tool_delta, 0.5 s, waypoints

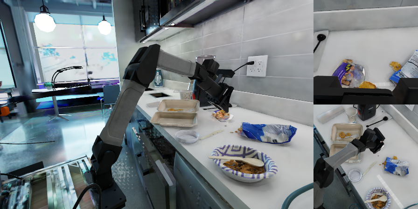R 304 209 710, 76 61 23, 27 3 -96, 40. Camera 283, -1 23 97, 100 4 0

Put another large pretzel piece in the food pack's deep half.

R503438444512506494498
